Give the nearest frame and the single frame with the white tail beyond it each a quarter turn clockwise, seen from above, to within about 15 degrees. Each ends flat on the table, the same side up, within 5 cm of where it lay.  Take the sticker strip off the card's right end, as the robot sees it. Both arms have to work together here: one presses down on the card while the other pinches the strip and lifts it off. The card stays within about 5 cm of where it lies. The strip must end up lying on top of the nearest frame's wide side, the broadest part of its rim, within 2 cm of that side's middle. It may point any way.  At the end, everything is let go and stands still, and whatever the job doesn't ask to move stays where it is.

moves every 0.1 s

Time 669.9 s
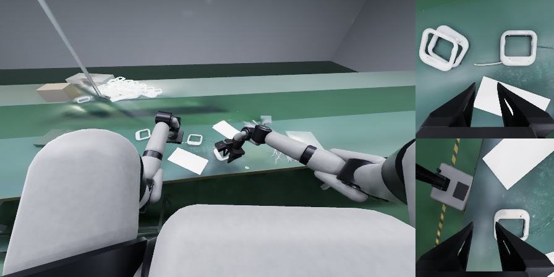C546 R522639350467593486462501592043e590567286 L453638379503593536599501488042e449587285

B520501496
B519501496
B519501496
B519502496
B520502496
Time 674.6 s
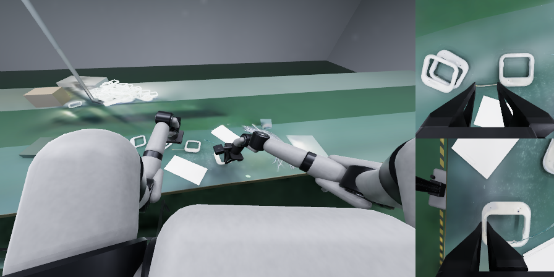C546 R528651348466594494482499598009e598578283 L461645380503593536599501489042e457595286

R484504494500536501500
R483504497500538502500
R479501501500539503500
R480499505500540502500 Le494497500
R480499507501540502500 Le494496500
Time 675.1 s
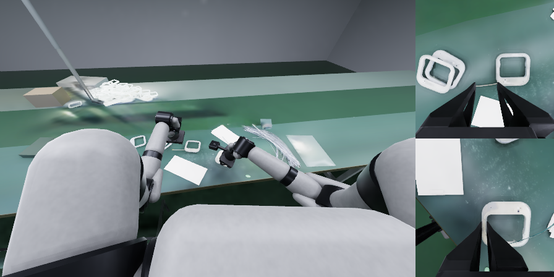C546 R523652348471594518551499586009e586594277 L463645380505593536599499488042e456594286

R479500507501539503500 L495499501
R483502508500537502500 L497499501
R486503509500536502500
R490508507500526502500
R492513501498516502500
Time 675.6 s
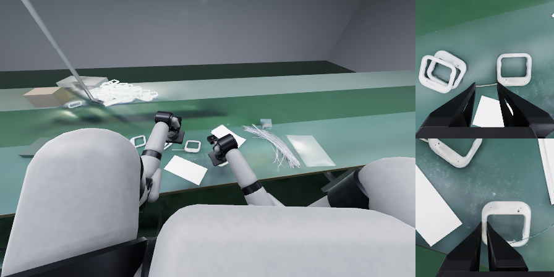C546 R516652352483593533589500546009e555609268 L462645380504593536599500488042e456594286

R500514501499508500500
R501512502500503500500
R503510502
R504508501
R503505501500501499522
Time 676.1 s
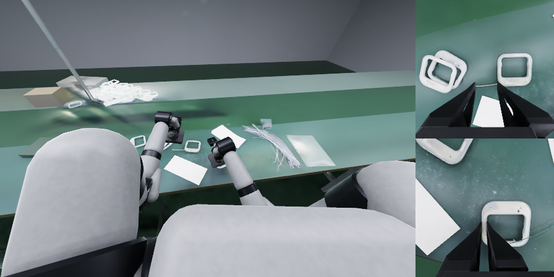C546 R515656352483593533590501543012e551609266 L462645380504593536599500488042e456594286

R503504501500501499522
R503503501500501499514
R503503501
R503503501
R503503501
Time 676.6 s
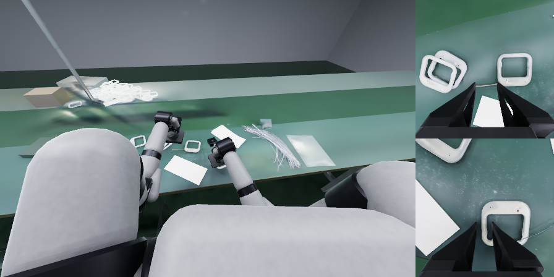C546 R515657353484593532591501543028e552609267 L462645380504593536599500488042e456594286

R503497501 L507501500
R502491501 L514502501
R513482502500496499506 L530504502
R525475505501490500506 L542505502
R539477509501485499509 L549506503
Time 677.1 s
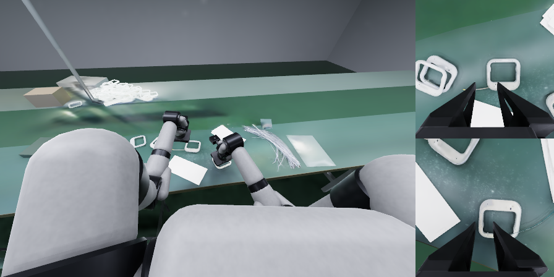C546 R520651352479593530586503551034e563607270 L472644382503592538599502489042e463595288

R553483511501484496507 L548508501499499498500
R542489508501488497507 L545508500
R526491504501492499500 L546507501
R507495500500495501500 L535505501
R502498499e510492504 L523503500e524502500
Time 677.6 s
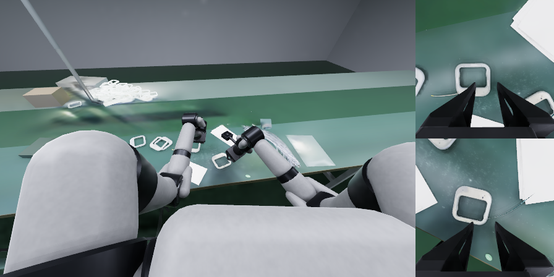C546 R535647355477593528578500563042e584598275 L491647383503593537599502489042e477596290

R498499499e506495503 L510503499e516502499
L509503496
R501502498 L504501497
R501502498 L502501498
R501501499 L502502497
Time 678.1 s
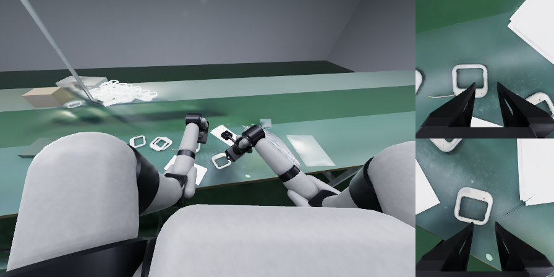C546 R535646355477593528577500563042e585597276 L493647383503593537599502489042e480597290

L502502497
L502502498
hold
hold
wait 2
L499507499
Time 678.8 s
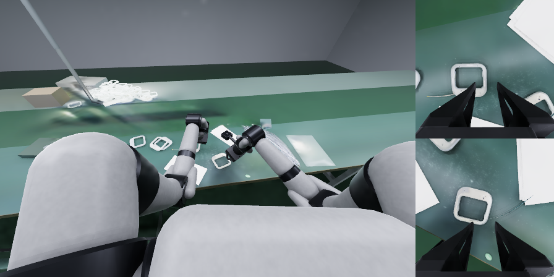C546 R535646355477593528577500563042e585597276 L493648382503593537599501489042e481597289

L498513499
L498520499
L498523499
L496518499
L496512499e506502498
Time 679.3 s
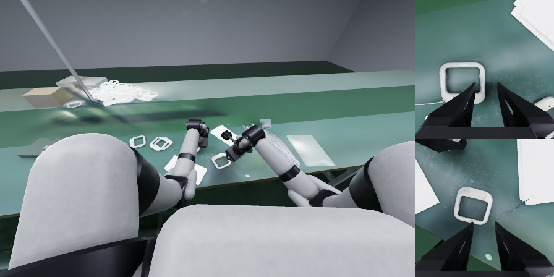C546 R535646355477593528577500563042e585597276 L493656382504593536599500489042e481598289

L497507501e507501499
L502505500
L503501502501500500465
L501500502500500500465
L501501501500500500480
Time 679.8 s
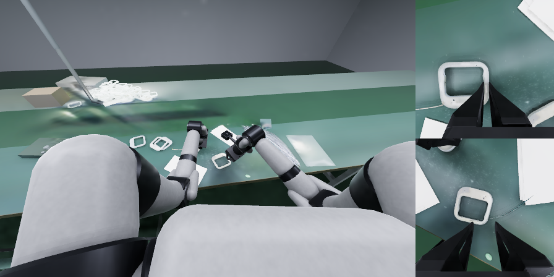C546 R535646355477593528577500563042e585597276 L492658382503593536599500490009e482598288

hold
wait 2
L500493501
L500486501
L499483501
L500484501
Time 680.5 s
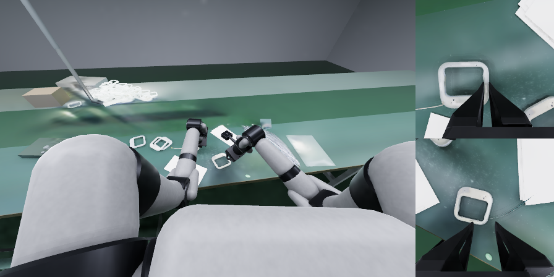C546 R535646355477593528577500563042e585597276 L492654382503593536600500490009e482598288

L500490500
L500495501
L500497501
L500497501
L500497501
L500497501
L500498501
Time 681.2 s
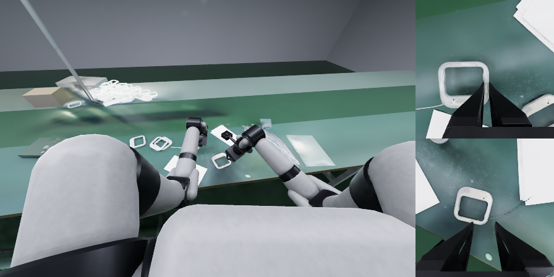C546 R535646355477593528577500563042e585597276 L492653382503593536600500490009e482598288

L500498501
hold
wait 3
L500500498500505500500
L499500496500510500500
L493501492500521501500
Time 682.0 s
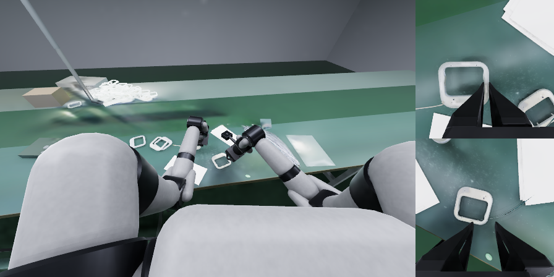C546 R535646355477593528577500563042e585597276 L495651381509593536597499477009e476596288

L489503488500530501500
L481503488500536502500
L476501490501538503500
L473498492501539503500
L473497493501539502500
